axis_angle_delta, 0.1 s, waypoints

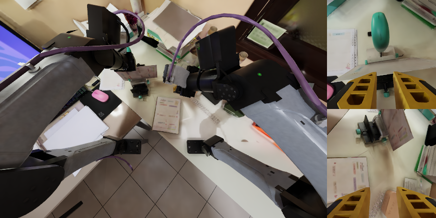R 263 -55 231, 45 47 -76, 89 -22 39, 31. L 373 160 219, 63 1 -78, 1 -100 0, 19. Camera 51 -2 561, 29 0 -96, 0 -100 0

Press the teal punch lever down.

right position: 0.0 0.2 0.0; rotation: 0.53 -0.02 0.85 0.5; gripper: 3.0
left position: 1.4 -0.2 1.1; rotation: -0.14 -0.96 0.24 3.5; gripper: 1.8
